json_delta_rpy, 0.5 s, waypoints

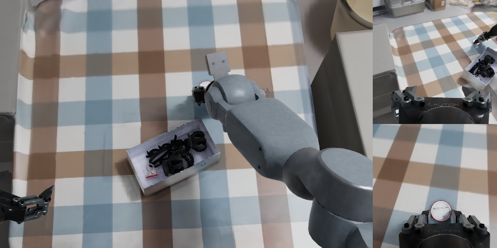R 668 -93 12, 49 9 -86, 17 -99 0, 42. L 397 258 230, 62 -25 -75, -37 -93 0, 90. Camera 110 -14 1171, 38 -2 -93, -5 -100 0

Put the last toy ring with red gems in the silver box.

{"right": {"position": {"x": -10.1, "y": -1.5, "z": 66.0}, "rotation": {"roll": -0.4, "pitch": 0.0, "yaw": -0.5}, "grip": 0.00}, "left": {"position": {"x": 0.0, "y": -0.4, "z": -0.8}, "rotation": {"roll": 0.1, "pitch": 0.1, "yaw": 0.0}}}
